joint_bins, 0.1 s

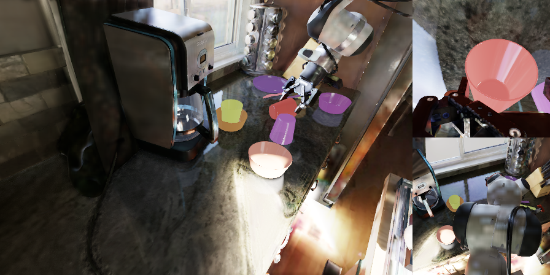R joints -29 15 -5 -126 44 129 -126, 491 -213 46, 24 45 -86, -87 50 2, 88. Camera 263 537 442, 51 -61 -61, -75 -66 2

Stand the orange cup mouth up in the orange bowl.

126 129 129 128 130 127 126 255
